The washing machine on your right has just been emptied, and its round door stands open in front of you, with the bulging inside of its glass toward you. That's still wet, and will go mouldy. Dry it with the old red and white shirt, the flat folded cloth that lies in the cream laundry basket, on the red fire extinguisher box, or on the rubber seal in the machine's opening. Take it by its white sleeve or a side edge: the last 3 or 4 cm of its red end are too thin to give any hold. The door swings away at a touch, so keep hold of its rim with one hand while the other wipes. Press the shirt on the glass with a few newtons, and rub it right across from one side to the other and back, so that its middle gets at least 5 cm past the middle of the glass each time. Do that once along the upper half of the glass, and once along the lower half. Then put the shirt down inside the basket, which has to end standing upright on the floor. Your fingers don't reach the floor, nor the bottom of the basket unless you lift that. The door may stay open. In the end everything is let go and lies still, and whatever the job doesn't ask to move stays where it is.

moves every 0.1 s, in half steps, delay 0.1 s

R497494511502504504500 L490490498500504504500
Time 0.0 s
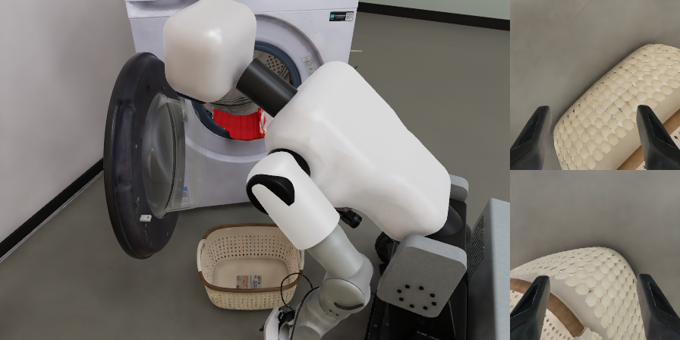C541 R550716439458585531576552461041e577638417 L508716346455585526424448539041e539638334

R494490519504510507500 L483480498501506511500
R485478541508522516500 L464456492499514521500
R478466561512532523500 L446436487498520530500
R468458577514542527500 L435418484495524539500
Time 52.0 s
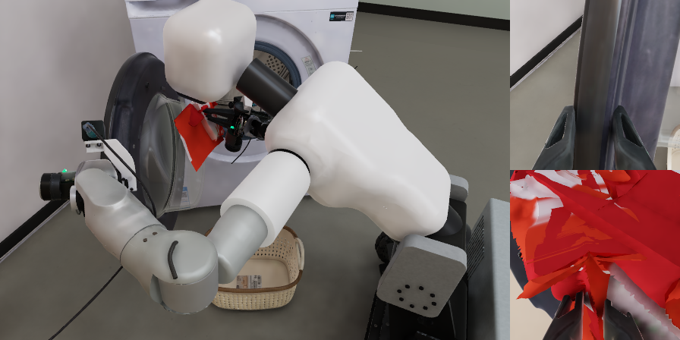C541 R467619435403475504475597502010e543642456 L434607374474532591596509525018e482598310

R511522542
R510528536
R508534528
R506536524502502495491
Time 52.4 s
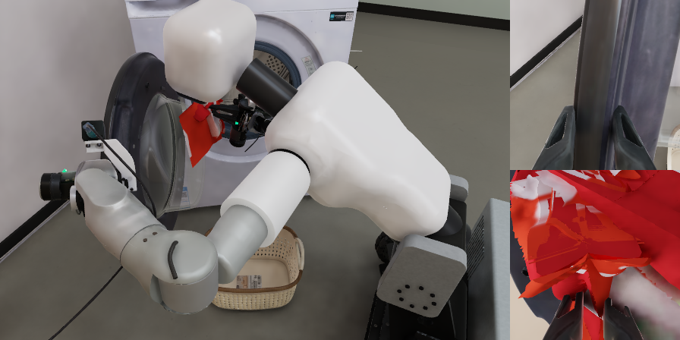C541 R470621443404474504474597502010e549639460 L434607374474532591596509525018e482598310

R504532516502502495491
R502524508
R501516502
R500510500
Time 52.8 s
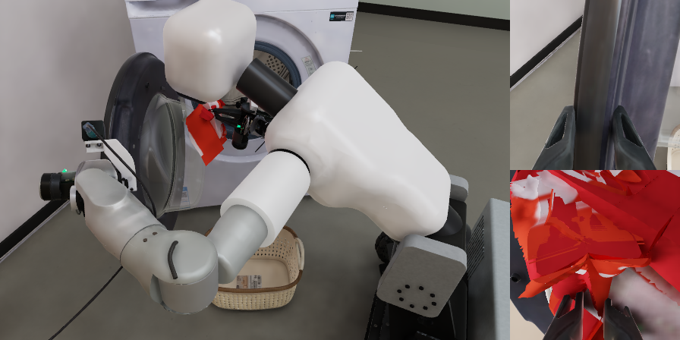C541 R470626446403475506475597503010e552638461 L434607374474532591596509525018e482598310

R499506498
R499506498
R499506498
R499506498
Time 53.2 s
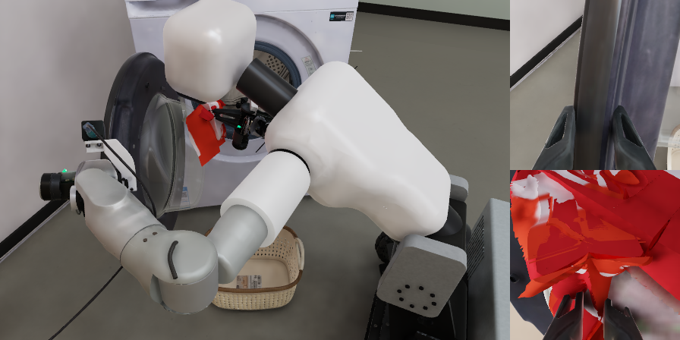C541 R471626446403475506475597503010e552638461 L434607374474532591596509525018e482598310

R499506498
R499506498
R499506498
R499506498
R499504498
R499504498
R499504498
R511508499
R520512499
R527526500500498500491
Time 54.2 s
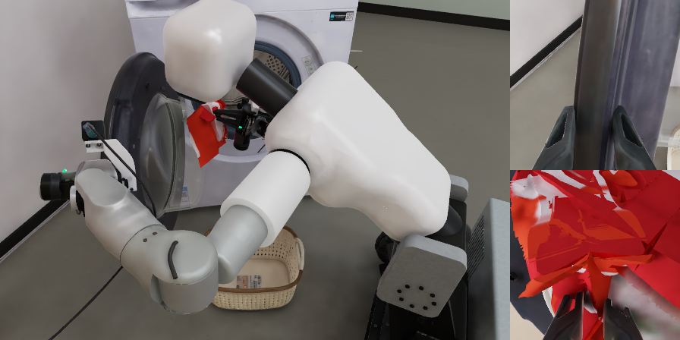C541 R472627446403476505476597503010e553638461 L434607374474532591596509525018e482598310

R531536499499498503491
R523556497498496505491
R513568495498494510491
R508568494498496510491
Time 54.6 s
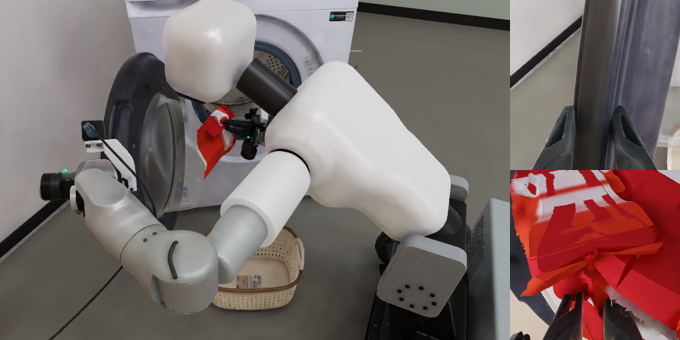C541 R477636446404471503472596502010e558638459 L434607374474532591596509525018e482598310

R506564495498496510491
R495542496
R487518498e491516478
R487504498e494512480
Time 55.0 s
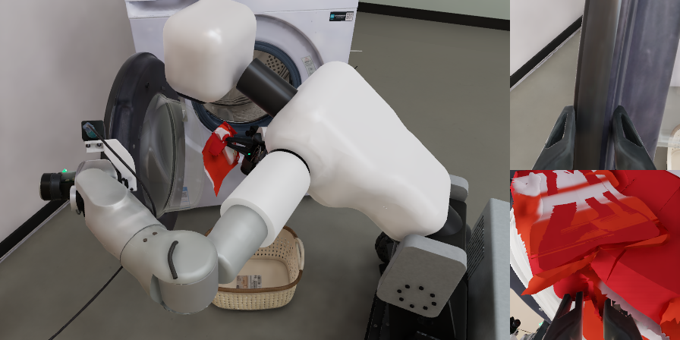C541 R477647445406467501467594501010e557642455 L434607374474532591596509525018e482598310

R491502500
R493498499
R493496499
R495498498
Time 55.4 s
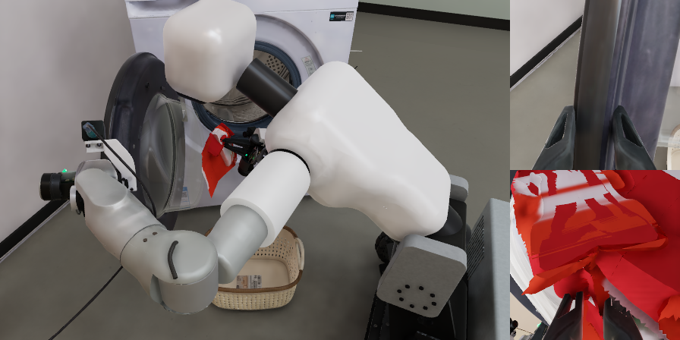C541 R476648445406467501467594501010e556643452 L434607374474532591596509525018e482598310

R497498499
hold
hold
hold
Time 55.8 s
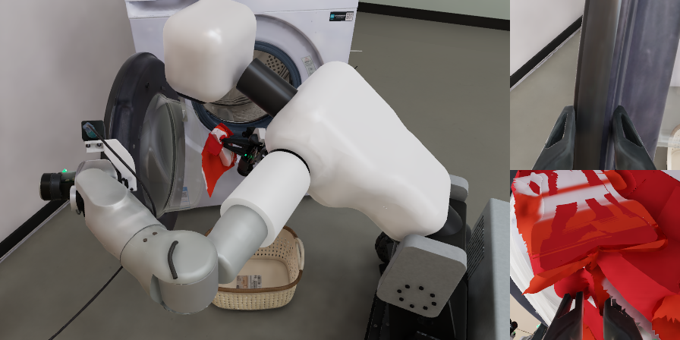C541 R475648445406466501467594501010e555643452 L434607374474532591596509525018e482598310

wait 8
R497500499
R496500500
R496502500
R495502498
R495500498
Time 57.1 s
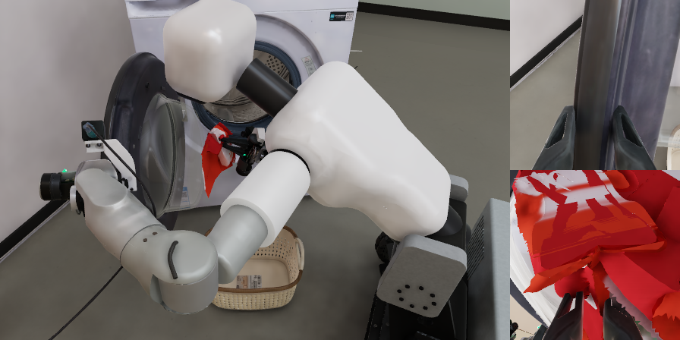C541 R474647445406466502466594501010e555644452 L434607374474532591596509525018e482598310

R494500497e500508487
R496500497e502508486
R500498496
R500498496
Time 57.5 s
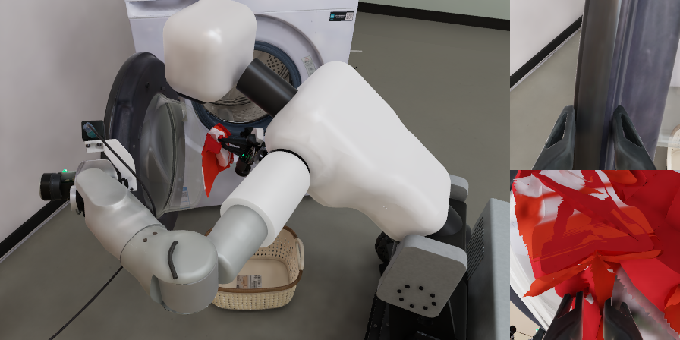C541 R474648445406467502467594501010e555645450 L434607374474532591596509525018e482598310

R500498496
R500498496
R500498496
R498498496
R498498496
R500498496
R500498496
R500498496
R498498496
R498498496
R500500487
R501502479
R499506469
R499508460
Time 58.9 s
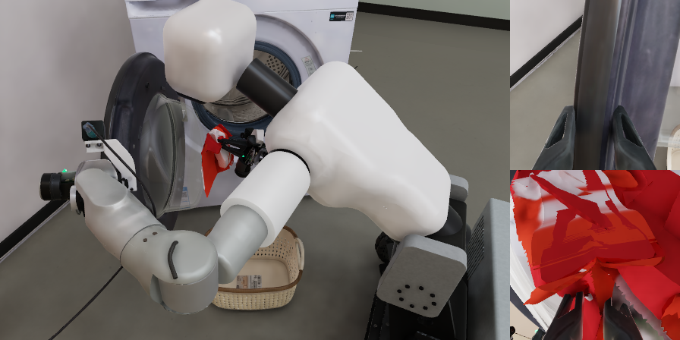C541 R474648444406466504466594501010e555645449 L434607374474532591596509525018e482598310

R499508455
R498508454
R499506471e500510470
R499508476e501508472
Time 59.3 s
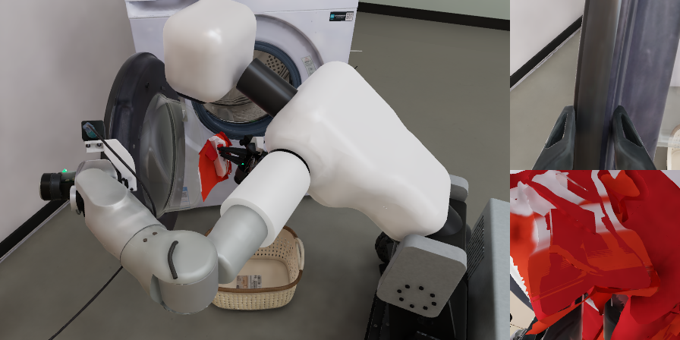C541 R474649437406466501466594501010e554647445 L434607374474532591596509525018e482598310

R501506488
R500504496
hold
hold
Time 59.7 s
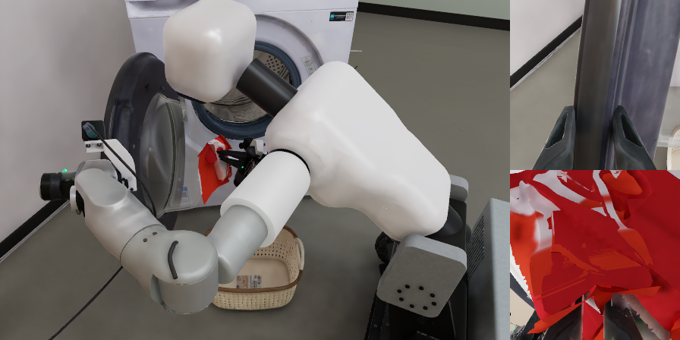C541 R473650435406466502466594501010e554648442 L434607374474532591596509525018e482598310

hold
hold
hold
hold
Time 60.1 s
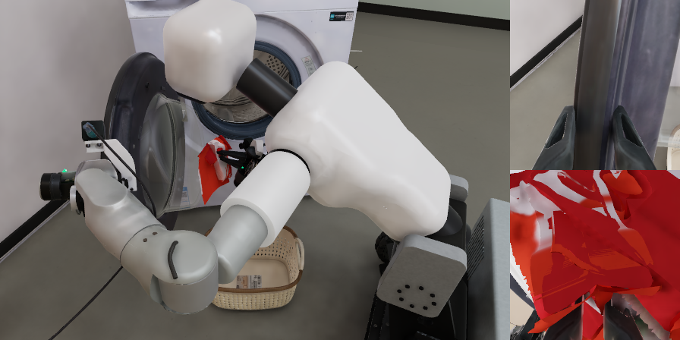C541 R473650434406466501466594501010e554648442 L434607374474532591596509525018e482598310

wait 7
R498500496
R498502492
R496502479
R495502469
R495502460
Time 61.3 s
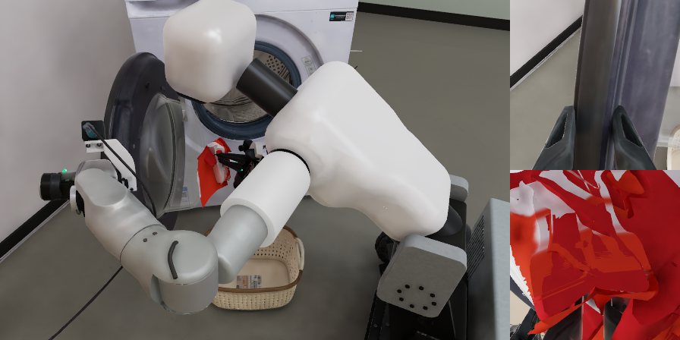C541 R473651432406466502466594501010e554648440 L434607374474532591596509525018e482598310

R496504457
R498502456
R498502456
R498502465
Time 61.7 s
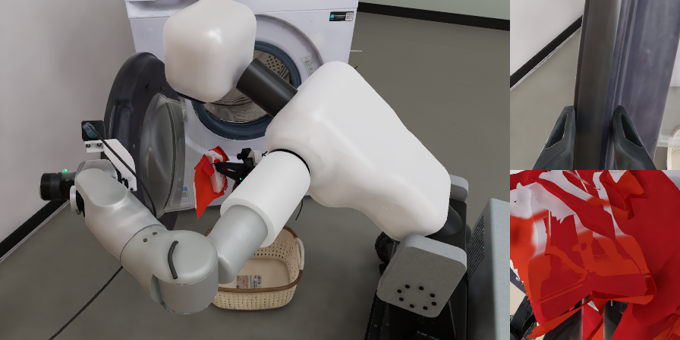C541 R472651423406466502466594501010e552650435 L434607374474532591596509525018e482598310

R499500476
R500500487
R500500496
hold
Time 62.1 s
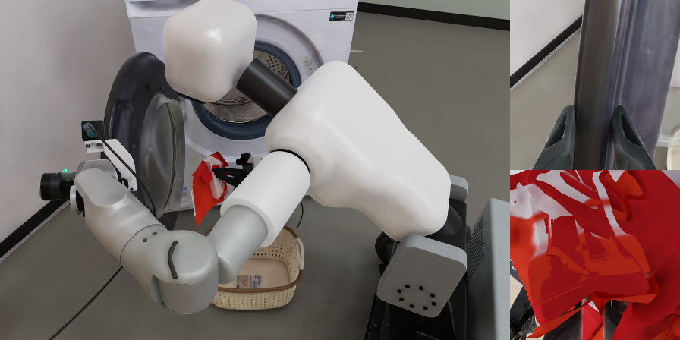C541 R472651419406466501466594501010e551650431 L434607374474532591596509525018e482598310

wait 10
R498498492500500504490
R499498485500500509490
R496496475500500513490
R496496471499500516490
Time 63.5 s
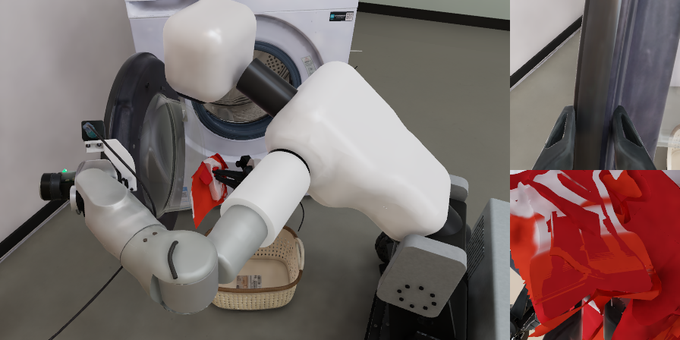C541 R472651417407462502462593501010e550650430 L434607374474532591596509525018e482598310

R495494469500500513490
R493494470500500509490
R493494470e476500501
R495492469e477500508
